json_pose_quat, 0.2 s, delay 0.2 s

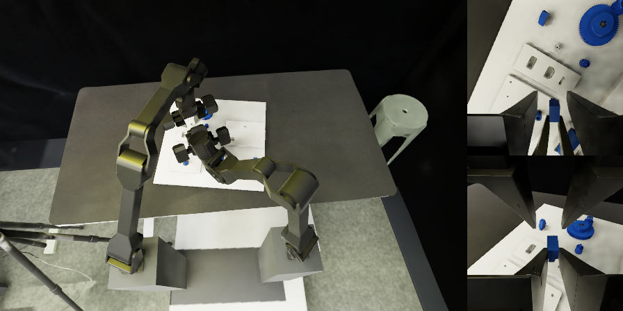R 384 44 90, 85 32 -41, 36 -93 0, 9. L 421 61 106, 9 5 -99, 35 -93 -1, 31. Camera -115 -49 865, 47 -3 -88, -8 -100 0
{"right": {"position": [0.384, 0.044, 0.090], "rotation": [0.097, -0.826, -0.153, -0.534], "gripper": 0.009}, "left": {"position": [0.421, 0.061, 0.106], "rotation": [0.014, -0.982, -0.180, -0.049], "gripper": 0.031}}

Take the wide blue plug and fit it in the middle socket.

{"right": {"gripper": 0.000}, "left": {"position": [0.419, 0.059, 0.104], "rotation": [0.012, -0.982, -0.181, -0.048], "gripper": 0.032}}
